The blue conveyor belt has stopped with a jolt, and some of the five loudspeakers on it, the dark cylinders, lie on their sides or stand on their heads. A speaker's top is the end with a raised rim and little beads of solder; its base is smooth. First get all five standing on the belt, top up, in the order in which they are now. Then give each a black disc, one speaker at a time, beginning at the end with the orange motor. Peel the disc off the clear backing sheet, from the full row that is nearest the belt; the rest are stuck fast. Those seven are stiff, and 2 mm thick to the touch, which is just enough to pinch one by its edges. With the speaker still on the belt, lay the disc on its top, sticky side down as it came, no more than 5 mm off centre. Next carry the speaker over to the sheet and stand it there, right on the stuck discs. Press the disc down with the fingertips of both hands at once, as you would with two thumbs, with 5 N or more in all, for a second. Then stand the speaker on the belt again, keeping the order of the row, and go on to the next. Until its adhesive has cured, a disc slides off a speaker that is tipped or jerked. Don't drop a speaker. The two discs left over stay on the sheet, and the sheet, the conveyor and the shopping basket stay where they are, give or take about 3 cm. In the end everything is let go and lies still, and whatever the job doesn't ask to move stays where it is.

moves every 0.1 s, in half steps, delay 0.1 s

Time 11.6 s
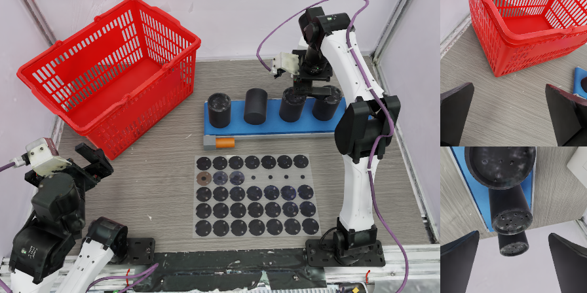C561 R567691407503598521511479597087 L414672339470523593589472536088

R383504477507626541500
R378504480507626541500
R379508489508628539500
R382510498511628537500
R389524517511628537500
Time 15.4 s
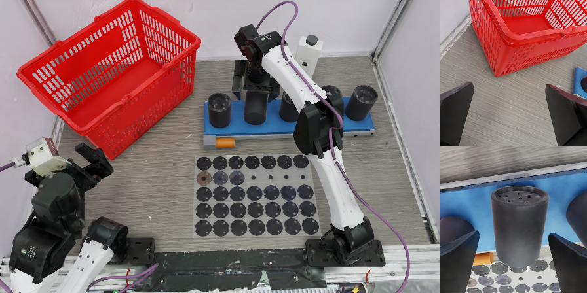C561 R524712413505595531599499489087 L414672339470523593589472536088

R508568509496500501500
R508542501496500501500
R501516503
R499504504
R497494508505498504500
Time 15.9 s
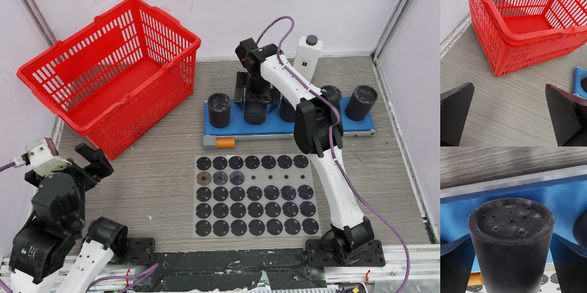C561 R526724412508596526599495488087 L414672339470523593589472536088

R495490509505498504500
R497490509505498504500
R494482511507498504500
R494482511505498504500
R497484508505498504500
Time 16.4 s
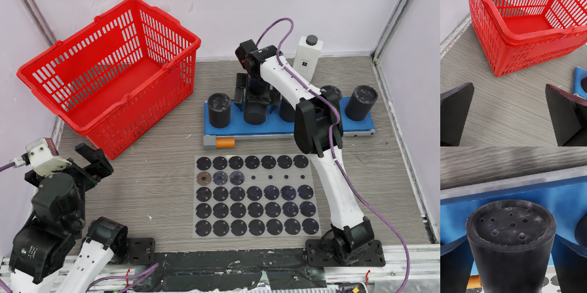C561 R526726412508596526599495488087 L414672339470523593589472536088

R498484506
R498484506
R499486504
R497486501
R497486501
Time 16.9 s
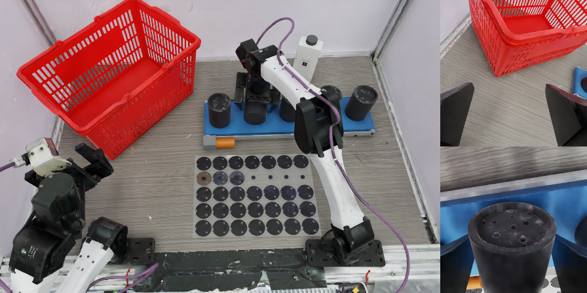C561 R526725413507596526599496489087 L414672339470523593589472536088

R497486501
R497488501
R498490499
R500496500
hold
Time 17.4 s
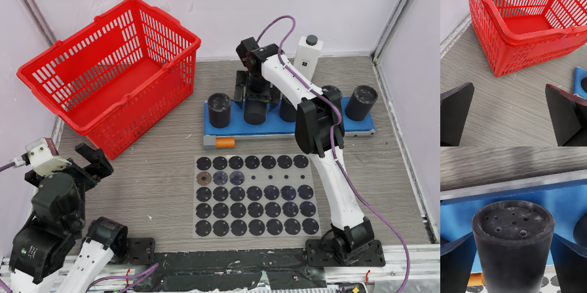C561 R526724413506596528599497489087 L414672339470523593589472536088

hold
hold
R500502500498500499471
R500502500498500499471
R500502500498500499479
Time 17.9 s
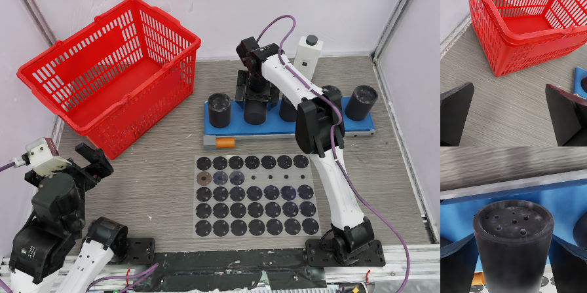C561 R526723413506596528599497489076 L414672339470523593589472536088

R501502498498500499487
R500502500500500500487
R500502500500500500487
R501486496498500499490
R504468493497500497490
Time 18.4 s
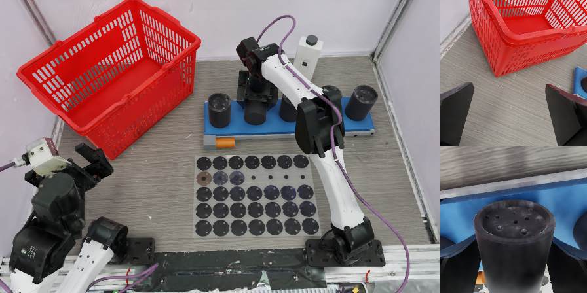C561 R526723413506596528599497489072 L414672339470523593589472536088

R499438515513502500490
R495422534527502501490
R492414544551502500490
R488386555578502501490
R488364555599502502490
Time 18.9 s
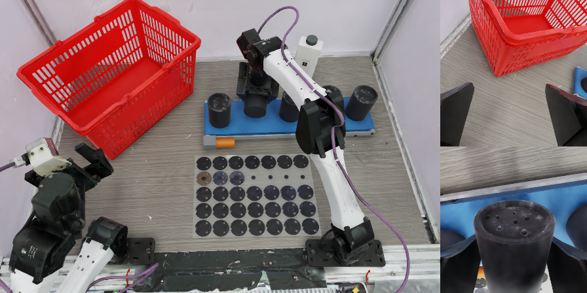C561 R526716415506593535599498488072 L414672339470523593589472536088

R478344560614500505490
R474354565618500506490
R479378563614502507490
R488404555606504504490
R493412546602504505490
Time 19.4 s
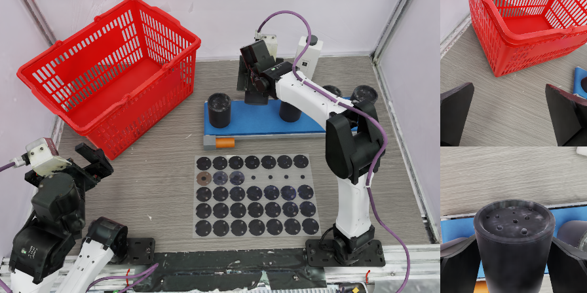C561 R525700416504564577600503493072 L414672339470523593589472536088

R492406537601502509490
R490390530602500511490
R490380522603500514490
R493376515602502516490
R498386506600502515490
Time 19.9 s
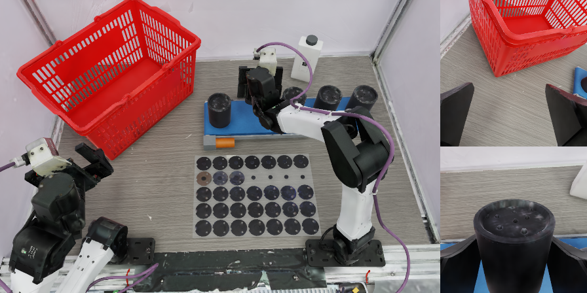C561 R525700419502529596600501498072 L414672339470523593589472536088

R501404496599502514490
R503458492585502512490
R504516487570502507490
R503568484544500502490
R502588482523500499490
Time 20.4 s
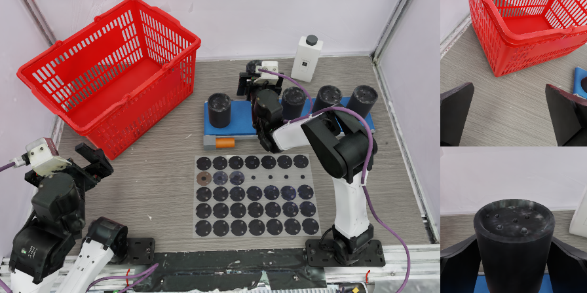C561 R525698421501492600600502500072 L414672339470523593589472536088

R500558481513498500490
R499522485511498504490
R497504484511498504490
R497508484508498503490
R497520484504498501490
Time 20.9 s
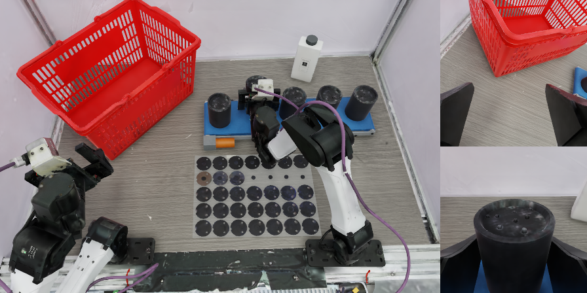C561 R526711421501493600600497499072 L414672339470523593589472536088

R497526484500498500490
R497518484
R497516484
R497516484
R497516484
R497516484
R497516484
R497516484
R496516486
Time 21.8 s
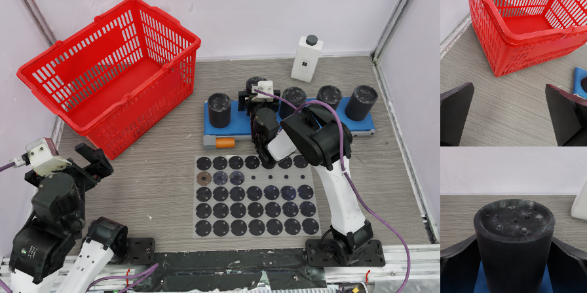C561 R526713421501492600600497499072 L414672339470523593589472536088

R495516490
R496514492
R497514497
R497514497
R496514499
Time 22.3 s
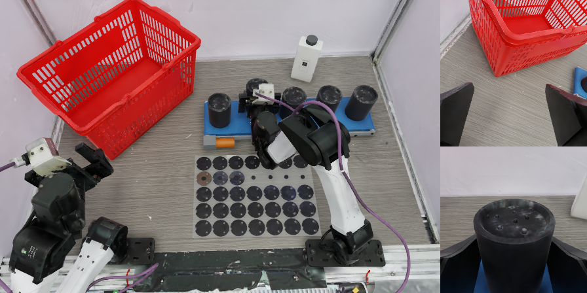C561 R526713419501490600600498499072 L414672339470523593589472536088

R496514499
R496514499
R496514499
R496514499
R496514499
R496512499
R498512499
R498512499
R498512499
R498512499
R498512499
R498512499
R498512499
R498512499497498497514 L505500504497502501500
R498510499497498497505 L510500508497506503500
R498508499498498499515 L546500539485526512495
R506474506508502507507 L583500566473546523495
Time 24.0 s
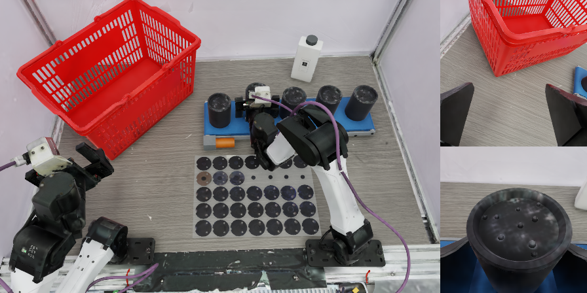C561 R525719418498498600600492501080 L415672340471524593590473535087

R509446511517504512508 L624508595464566530491
R511440512521506513500 L652508606464578530494
R511420512521506513500 L666514603472584526491
R509404511523506514500 L667516594478584520495
R508364509524504517500 L666526584484584516492
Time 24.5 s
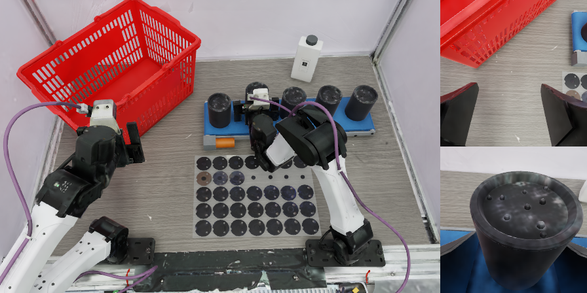C561 R524721417497500600600492503087 L437682357498551586600499503075

R506326506526504517500 L666534577485582512495
R509322503522504516500 L663552568489580507492
R510342497517504512500 L660562558492578504500
R512406470494502504500 L649574546494574498494
R512458445473498497500 L643588538495570496500
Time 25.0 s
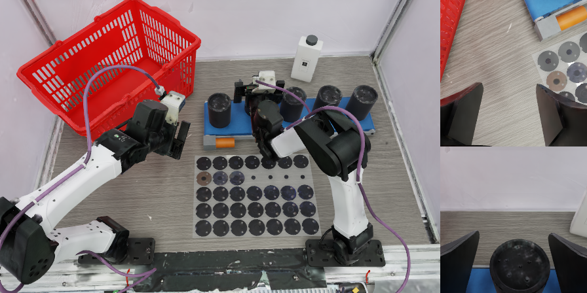C561 R524696418497489599600499502087 L464701369525572565590507458064

R517506406449494493500 L620598526498562493495
R514532376435490493500 L603608514501554492500
R510560358423490491483 L568586504506540489500
R513586350415488488483 L545566498508528490500
R511614341405488482463 L530522504510518489500
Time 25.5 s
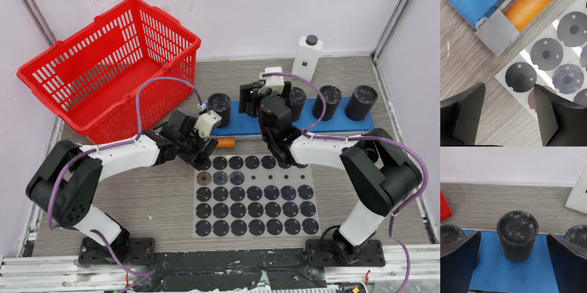C561 R525691400491516598600500509077 L480726371540579547573503432059

R515632332395486479474 L528496512511512487500
R515630326388486477460 L524486510510508489500
R510604326386486481474 L518490504507508492500
R505578337391488484461 L511494498504506495500
R503572343393488487476 L508498494501506496500
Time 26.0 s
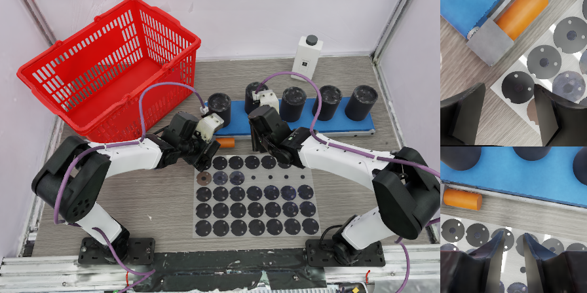C561 R525710372486571569598499521019 L483728372545575549571504430059

R504582368408490486488 L506498494501506498500
R507588393424492487500 L506498496
R507570429449496489500 L503498499
R503548461469498492500
R501526484485500495500
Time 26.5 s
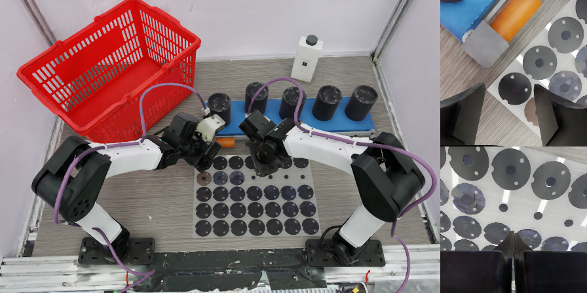C561 R526724352490596526597503526000 L484728372547574548569503428059

R501510496493500496500
hold
R501498504
R500498506
R500498506
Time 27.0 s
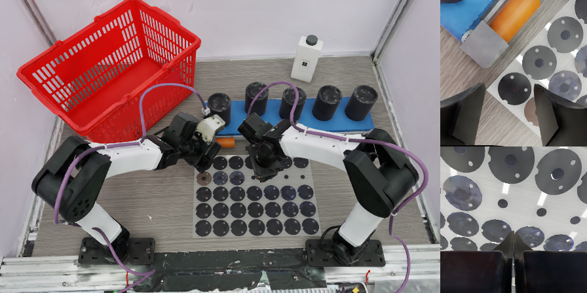C561 R527727350492598520597503526000 L484728372547574548569503428059

R497498508
R497496508
R497496508
R501498504
hold
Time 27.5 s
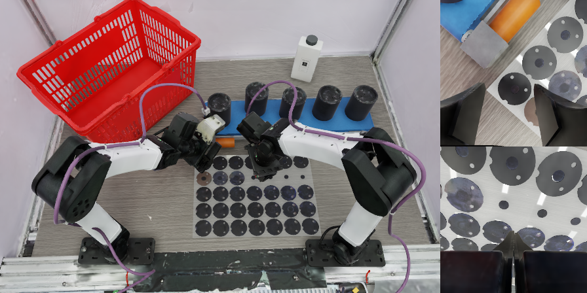C561 R526727351492598520597503526000 L484728372547574548569503428059

hold
hold
hold
hold
hold
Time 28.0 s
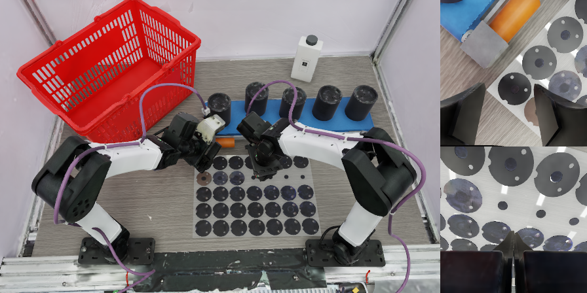C561 R526727351493598521597502526000 L484728372547574548569503428059

R503512497497500497500 L501508498497500501500
R506522494494500494500 L500516494495500503500
R507530492492500493500 L498524493494500504500
R510532491491500490500 L496532492492498506500
R508528490492500493500 L495540490489498507500
R507526492494500494500 L493542489489498509500
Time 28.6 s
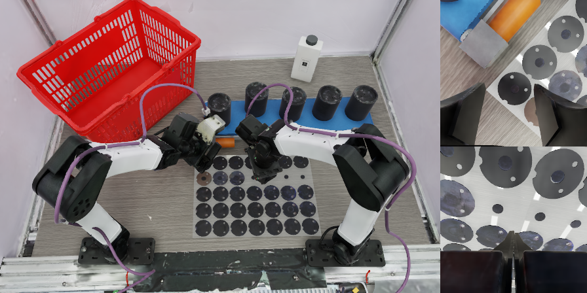C561 R527731350497599517597499525000 L484729371547575547569503427059

R508522490494500494500 L493538489489498507500
R510520489493500496500 L492532487491498508500
R508514490 L493526489492498506500
R507510492 L495524490492498504500
R507510492 L494520492494498504500
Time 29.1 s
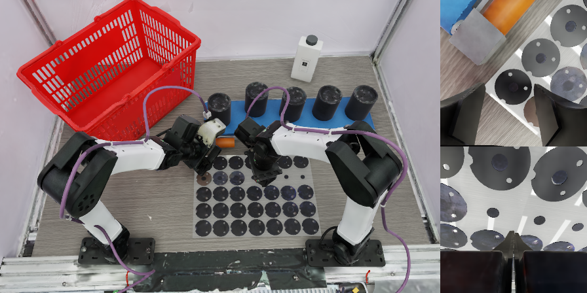C561 R528733349500599514597497525000 L483732370545577545569502427059

R507510492 L494520492494498504500
R507510492 L496520494494498504500
R507510492 L496518494494498504500
R505510491 L497516495495498503500
R505510491 L497508497
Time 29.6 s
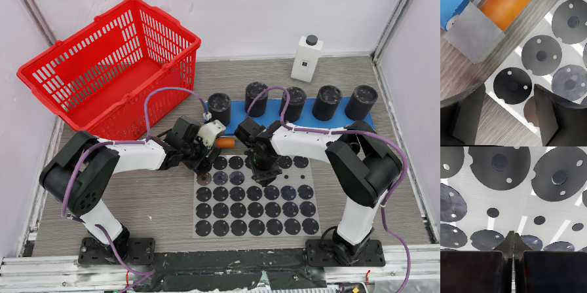C561 R528733349500599514597497525000 L483733370544578544569502427059

R505510491 L497508497
R505508491 L497508497
R505508491 L497508497
R505508491 L497508497
R505508491 L497506497
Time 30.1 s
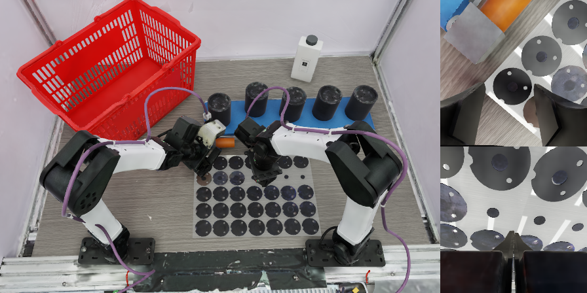C561 R528733349500599514597497525000 L483733370544578544569501428059

R505508491 L497506497
R505508491 L497506497
R506508494 L497506497
R506508494 L497506497
R506508494 L497506497499500504480
R505508491 L497506497499500504480
R505508491 L494506498499500504485
